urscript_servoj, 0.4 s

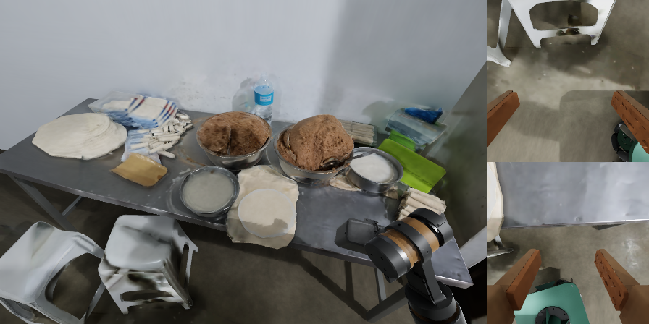R joints 151 -104 56 105 -12 -126 -134, 527 -286 144, 34 -10 -94, -31 -95 -1, 42. L joints -83 -90 105 -102 18 46 -21, 369 419 -216, 39 0 -92, 0 -100 0, 72. Base. Camera 269 -1 690, 72 0 -70, -1 -100 0
servoj([2.6297, -1.8164, 0.9822, 1.8339, -0.2053, -2.1988, -2.3327]) # right
rq_move(107) # right
servoj([-1.4547, -1.5634, 1.8367, -1.7846, 0.3133, 0.8094, -0.3686]) # left
rq_move(0) # left
set_base([0.000, 0.000, 0.0000])

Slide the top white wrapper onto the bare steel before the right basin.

rq_move(112) # right
set_base([0.019, -0.001, 0.0349])
